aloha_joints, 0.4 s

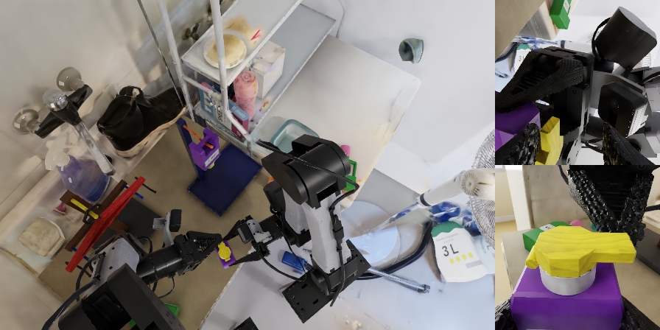R joints -4 122 9 57 -81 -58, 185 5 190, 15 98 -15, 99 -15 4, 56. L joints 6 107 49 -63 64 35, 213 20 252, -14 -92 -37, -8 -37 93, 44. Camera 71 30 987, 32 -23 -92, -58 -81 0
[0.107, 1.861, 0.856, -1.108, 1.109, 0.618, 0.46, -0.071, 2.132, 0.156, 0.995, -1.414, -1.016, 0.60]

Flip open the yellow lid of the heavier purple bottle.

[0.040, 1.825, 0.797, -0.985, 1.144, 0.509, 0.46, -0.071, 2.132, 0.156, 0.991, -1.418, -1.019, 0.17]
